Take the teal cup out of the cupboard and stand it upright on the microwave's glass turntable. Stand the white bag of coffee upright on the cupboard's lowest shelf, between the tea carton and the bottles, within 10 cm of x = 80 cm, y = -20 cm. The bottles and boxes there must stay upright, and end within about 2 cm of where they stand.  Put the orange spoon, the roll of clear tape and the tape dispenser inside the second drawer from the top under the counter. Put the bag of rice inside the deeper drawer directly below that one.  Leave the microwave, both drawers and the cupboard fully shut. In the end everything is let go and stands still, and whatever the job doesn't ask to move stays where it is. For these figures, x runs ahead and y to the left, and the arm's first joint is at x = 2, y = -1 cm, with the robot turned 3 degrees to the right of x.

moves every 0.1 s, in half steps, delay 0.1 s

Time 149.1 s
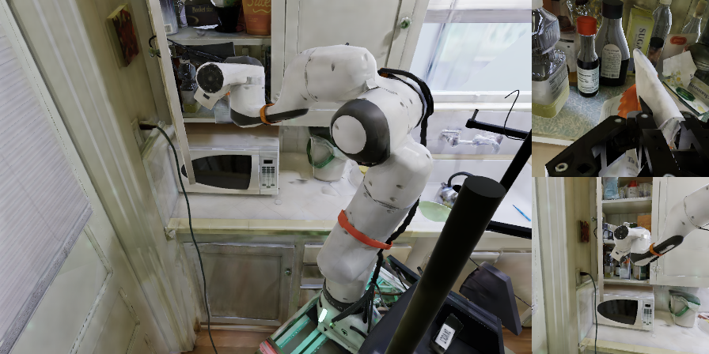C537 R463599525500538592599490504016e549564387

R472520662501520494490
R471522655501520494490
R472522629503516496490
R476522603505510497490
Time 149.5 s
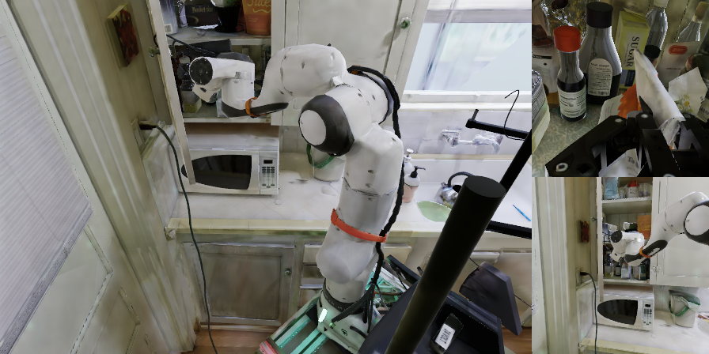C537 R462602541509539592599488496016e538567397

R481516572505506497490
R486510550
R490504535
R494502527
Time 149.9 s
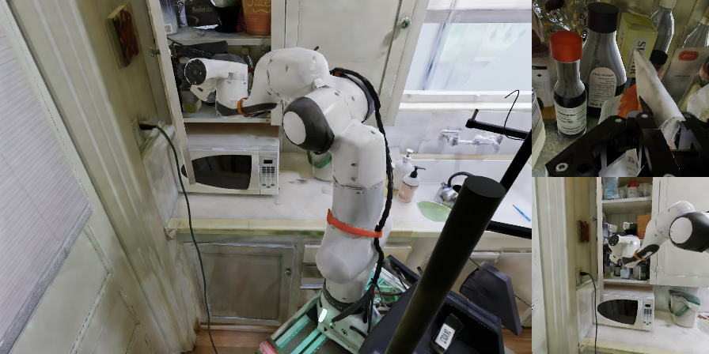C537 R460605549512538592599487493016e532571404

R496502524502502500537
R496502524502502500537
R496502524502502500537
R496506524502502500528
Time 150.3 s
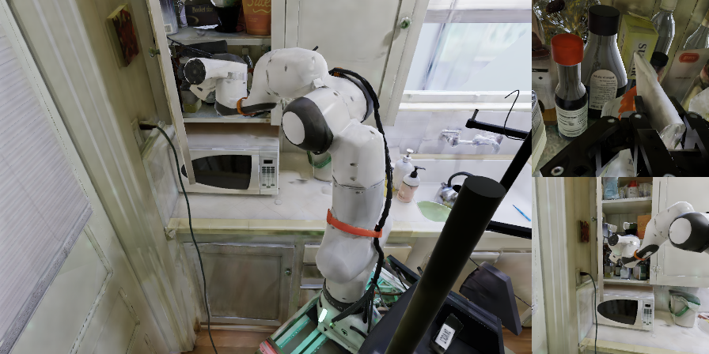C537 R460604549512538592599487492030e531571404

R497510520500502500519
R496510515500500500510
R494508509
R495502503
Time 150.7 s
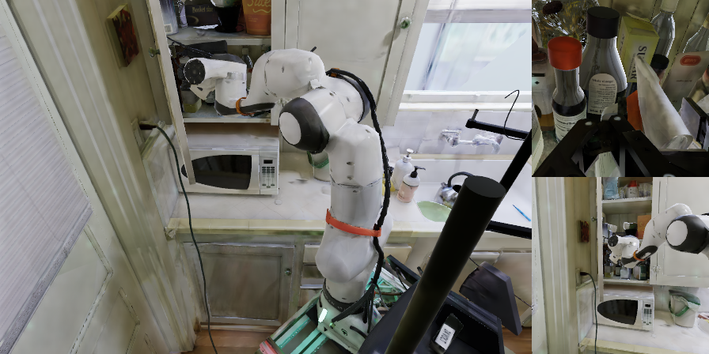C537 R460605552513537592599487491054e530572406

hold
R499498496
R501498496
R501500496
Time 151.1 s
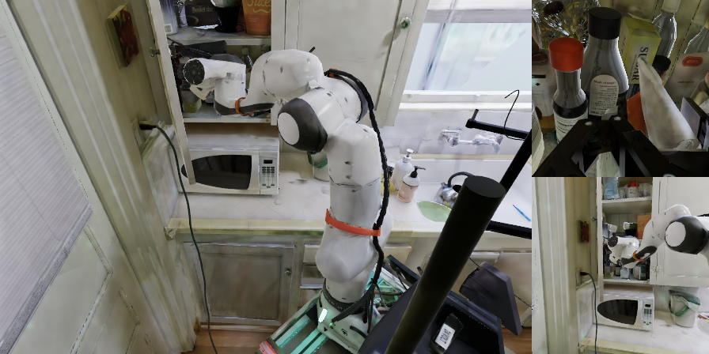C537 R459605553513537592599487491054e530572406

R501500496
R501500496
R501500496
R501500496
R501500496
R501500494
R503502494
R503502494
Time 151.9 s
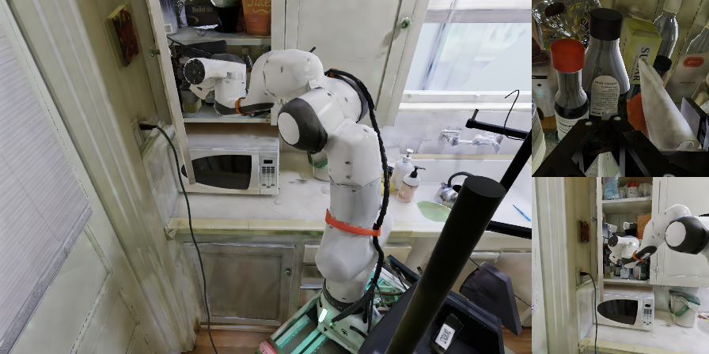C537 R459605553512537592599487492054e530572406

R503504496
R503504496
R500504498
R500502498
